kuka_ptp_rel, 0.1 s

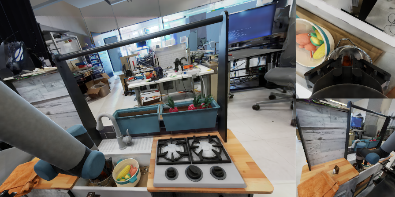R joints -187 -26 97 -162 -98 143, 620 24 37, 0 -14 -99, -49 86 -12, 26. Camera 282 -364 564, 90 24 -37, 17 -96 -21

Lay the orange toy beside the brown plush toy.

GRIP(0.0)
